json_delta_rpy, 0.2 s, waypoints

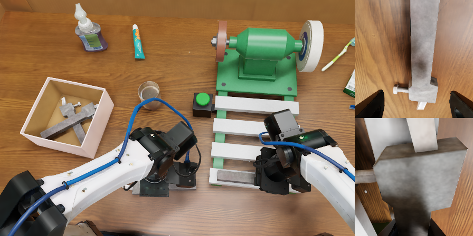R 186 -151 69, -1 24 -97, -100 8 3, 24. L 176 116 67, 3 13 -99, -100 -4 -3, 57. Camera -4 2 846, 42 7 -91, 5 -100 -6

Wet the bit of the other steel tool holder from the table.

{"right": {"position": {"x": 0.2, "y": 0.7, "z": -9.1}, "rotation": {"roll": 0.4, "pitch": 1.4, "yaw": 0.5}, "grip": 0.00}, "left": {"position": {"x": -9.8, "y": 9.1, "z": -30.9}, "rotation": {"roll": 2.1, "pitch": 2.3, "yaw": -0.1}}}
